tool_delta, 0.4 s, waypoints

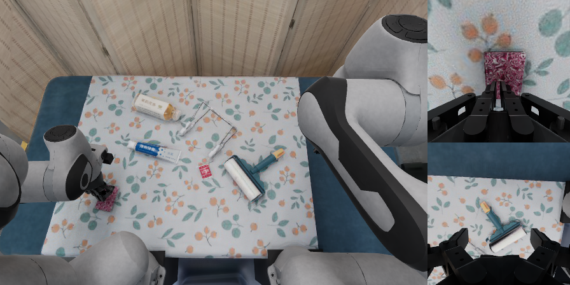R 250 572 265, -1 100 -1, 1 0 -100, 85. L -386 849 162, -6 96 -28, 98 1 -20, 7. Camera 884, -1 92 39, 100 1 0

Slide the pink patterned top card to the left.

L502500509500500500501
